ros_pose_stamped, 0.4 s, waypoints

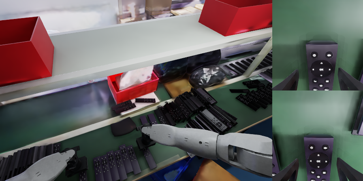R 487 3 34, -1 6 -100, 39 -92 -6, 59. L 354 375 32, -2 1 -100, 34 -94 -1, 59. Base. Camera 159 62 906, 69 0 -73, 0 -100 0
right_pose: {position: {x: 0.4871, y: 0.0033, z: 0.0339}, orientation: {x: -0.980, y: -0.198, z: -0.001, w: 0.028}}
right_gripper: {position: 0.0586}
left_pose: {position: {x: 0.3541, y: 0.3749, z: 0.0321}, orientation: {x: -0.985, y: -0.171, z: 0.007, w: 0.005}}
left_gripper: {position: 0.0586}
base: {forward: 0.0000, left: 0.0000, turn_left: 0.000}

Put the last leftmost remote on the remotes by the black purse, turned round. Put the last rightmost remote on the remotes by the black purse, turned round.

right_pose: {position: {x: 0.4899, y: 0.0042, z: 0.0224}, orientation: {x: -0.980, y: -0.198, z: -0.002, w: 0.028}}
right_gripper: {position: 0.0566}
left_pose: {position: {x: 0.3575, y: 0.3728, z: 0.0174}, orientation: {x: -0.985, y: -0.173, z: 0.003, w: 0.004}}
left_gripper: {position: 0.0569}
